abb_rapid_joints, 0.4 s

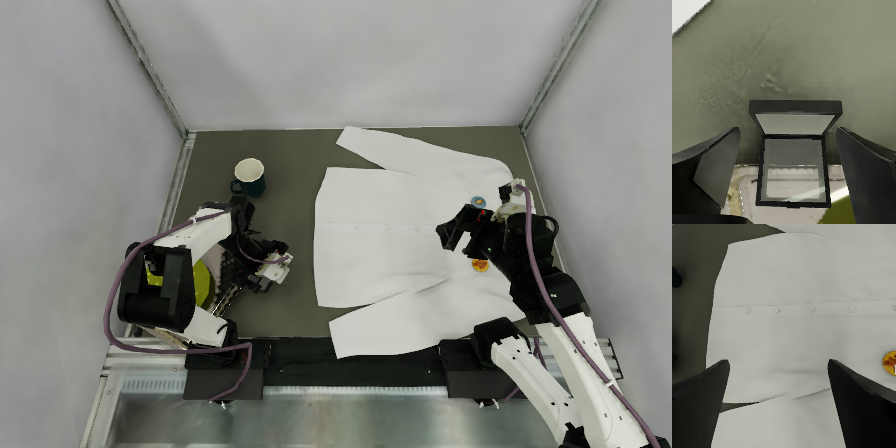R joints 17 31 43 -38 1 26, 216 -228 245, 86 25 -44, 7 -92 -39, 87. L joints -9 85 48 -62 27 113, 194 229 53, -22 -44 -87, -88 48 -2, 86. Camera -176 13 949, 50 3 -86, 1 -100 -3
T_ROB_R: MoveAbsJ [16.6,30.9,42.7,-37.8,0.7,25.7], vmax, fine, tool0;
T_ROB_R: g_MoveTo 86.6;
T_ROB_L: MoveAbsJ [-8.8,85.3,47.6,-62.1,27.4,112.8], vmax, fine, tool0;
T_ROB_L: g_MoveTo 85.7;

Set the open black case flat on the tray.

T_ROB_L: MoveAbsJ [-9.9,85.6,45.3,-59.9,27.6,111.5], vmax, fine, tool0;
T_ROB_L: g_MoveTo 80.2;
